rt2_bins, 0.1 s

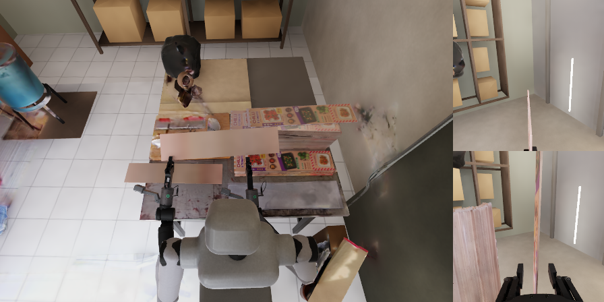R 412 -71 253, 88 6 48, -48 -3 88, 34. L 421 288 272, 87 -13 48, -48 -2 87, 3. Camera -122 25 1222, 52 0 -86, -2 -100 -2

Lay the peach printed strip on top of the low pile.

0 133 128 130 128 128 128 148 128 128 128 128 128 128 255
